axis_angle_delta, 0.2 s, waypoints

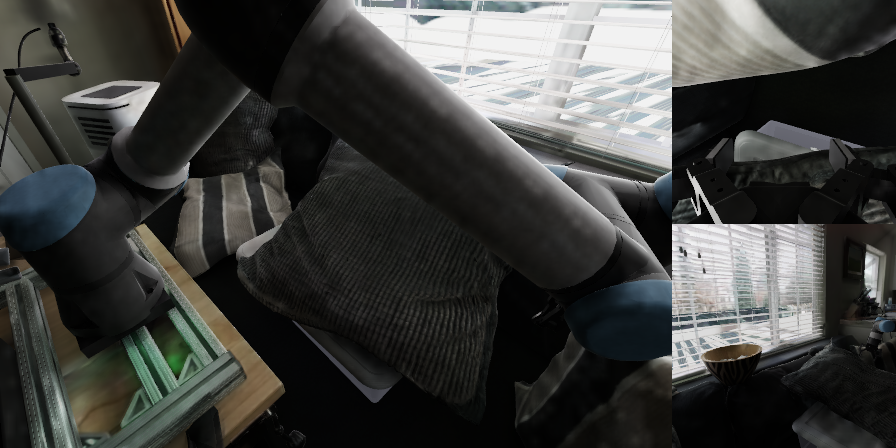R 541 -511 309, 20 27 -94, -96 -14 -24, 85. Camera 37 -537 781, 52 59 -61, 72 -69 -5

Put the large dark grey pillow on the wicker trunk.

position: 0.3 0.7 -4.0; rotation: 0.90 0.04 0.43 4.9; gripper: 8.5
